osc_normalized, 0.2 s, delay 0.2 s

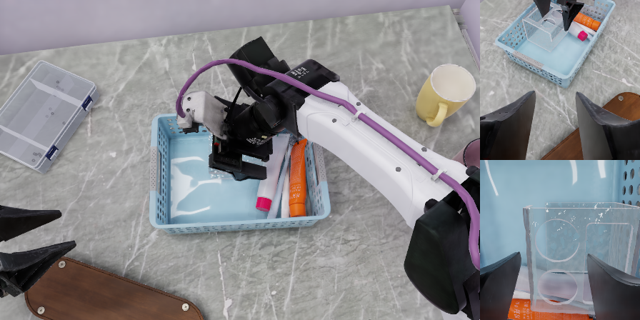R 417 -21 74, 5 53 -85, 99 -14 -3, 70. L 285 228 223, 42 -88 -22, -90 -43 0, 44. Camera 134 15 743, 38 -6 -92, -14 -99 0

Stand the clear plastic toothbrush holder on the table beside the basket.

[0.003, 0.003, 0.003, 0.002, -0.004, -0.001, -0.59, 0.000, 0.000, 0.000, 0.000, 0.000, 0.000, -0.01]
